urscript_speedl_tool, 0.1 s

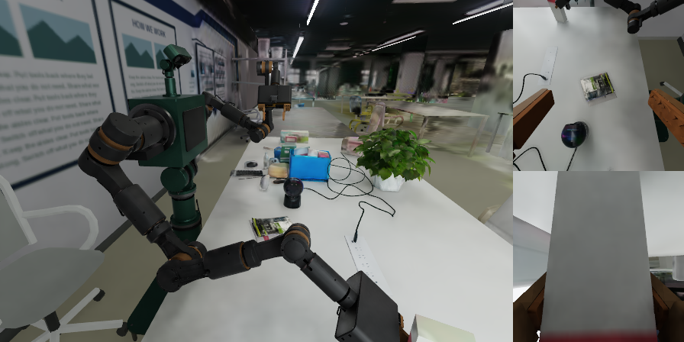R 275 455 286, 73 58 -36, 44 1 90, 42. L 71 142 1030, -6 71 -70, -99 1 10, 72. Camera 567, 0 34 94, 100 0 0

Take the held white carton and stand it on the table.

speedl(in_tool([-0.003, 0.000, -0.002, 0.00, 0.00, 0.00]), a=5) # right
rq_move(0) # right
speedl(in_tool([0.000, 0.000, 0.000, 0.00, 0.00, 0.00]), a=5) # left
rq_move(1) # left
